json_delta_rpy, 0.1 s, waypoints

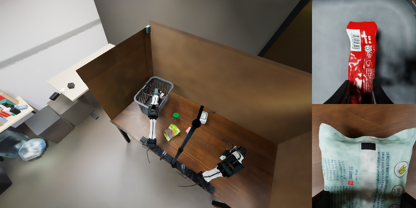R 339 -404 22, 19 -5 -98, -23 -97 0, 67. L 496 500 62, 47 2 -88, -2 -100 -4, 25. Camera -250 27 1274, 46 33 -82, 58 -82 0

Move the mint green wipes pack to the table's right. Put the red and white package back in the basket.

{"right": {"position": {"x": 0.3, "y": -1.0, "z": 0.5}, "rotation": {"roll": -0.5, "pitch": -0.1, "yaw": -0.2}, "grip": 0.89}, "left": {"position": {"x": -3.3, "y": -0.7, "z": -18.3}, "rotation": {"roll": -1.9, "pitch": 1.2, "yaw": -0.9}, "grip": 0.49}}
